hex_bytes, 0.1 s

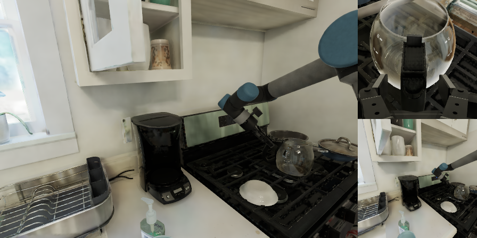R 417 320 777, 70 68 -23, -30 -1 -95, 56. Camera 485, -1 24 97, 100 4 0

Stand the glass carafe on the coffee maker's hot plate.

80180280A80080080058C
